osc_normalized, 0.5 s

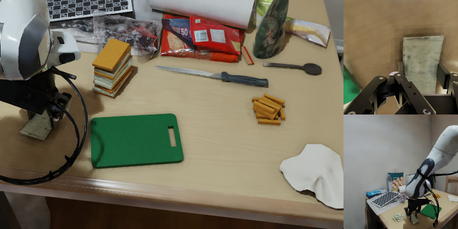R 607 66 17, 0 2 -100, 26 97 2, 49. Camera 22 -199 743, 66 -1 -75, 7 -99 8

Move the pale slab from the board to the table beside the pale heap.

[0.002, 0.000, -0.001, 0.000, 0.000, 0.000, 0.16]
